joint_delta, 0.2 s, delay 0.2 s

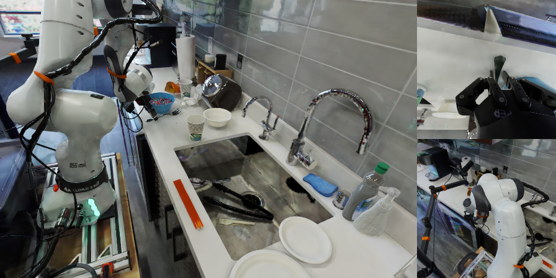R joints 64 28 -4 -126 -66 161 109, 297 502 185, 40 9 -91, -22 98 0, 30. Camera 124 -603 803, 34 75 -56, 92 -38 6

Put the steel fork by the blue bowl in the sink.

R500500500500500500500470
